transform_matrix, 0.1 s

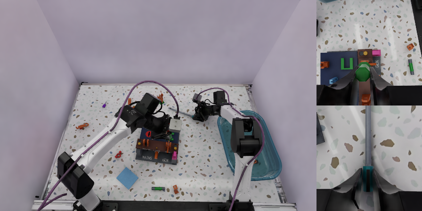R 498 -184 20, 30 74 -61, 91 -42 -6, 17. L 265 -22 242, -7 -77 -64, -99 15 -7, 18. Camera -94 14 996, 56 1 -83, 1 -100 -1
right matrix: 0.298 0.907 0.297 0.498 0.532 -0.416 0.737 -0.184 0.792 -0.061 -0.607 0.020; gripper: 0.017
left matrix: -0.150 -0.986 -0.065 0.265 -0.626 0.146 -0.766 -0.022 0.765 -0.074 -0.640 0.242; gripper: 0.018

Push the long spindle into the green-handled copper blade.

right matrix: 0.214 0.928 0.304 0.481 0.557 -0.372 0.743 -0.191 0.802 0.010 -0.597 0.068; gripper: 0.000
left matrix: -0.150 -0.986 -0.067 0.265 -0.627 0.147 -0.765 -0.022 0.764 -0.073 -0.641 0.242; gripper: 0.000
